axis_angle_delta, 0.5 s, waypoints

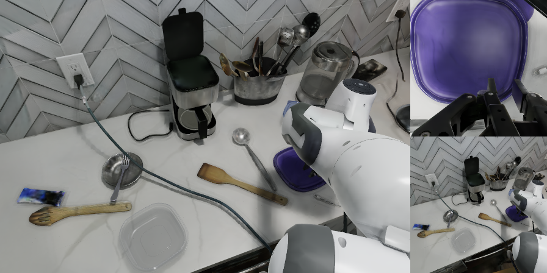R 484 -281 66, -1 1 -100, -97 -23 0, 25. Camera 99 126 801, 61 -12 -78, -18 -98 1

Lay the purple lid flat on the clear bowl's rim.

position: -2.6 -2.7 -0.9; rotation: -0.23 -0.44 -0.87 0.4; gripper: 2.5
